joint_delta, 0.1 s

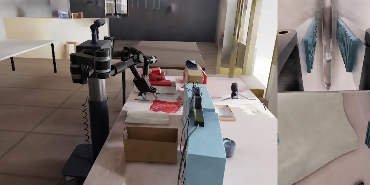R joints 1 52 -109 71 68 0, 431 -94 161, 42 25 -87, 89 -32 34, 82. L joints 12 41 -99 98 -84 136, 351 274 23, -3 1 -100, -10 -99 -1, 21. Camera 522 -1835 852, -10 93 -34, 99 11 0

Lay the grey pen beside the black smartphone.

R500502504501503504503 L503499499502502498502
